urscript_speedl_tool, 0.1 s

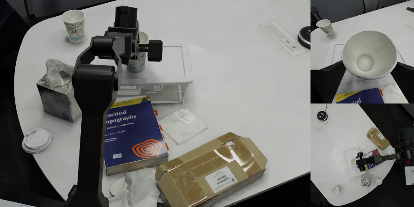R -66 726 897, 8 68 73, 100 -2 -9, 86. Camera 922, 0 73 68, 100 0 0

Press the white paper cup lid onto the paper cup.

speedl(in_tool([-0.009, 0.000, -0.058, 0.00, 0.00, 0.00]), a=5)
rq_move(0)
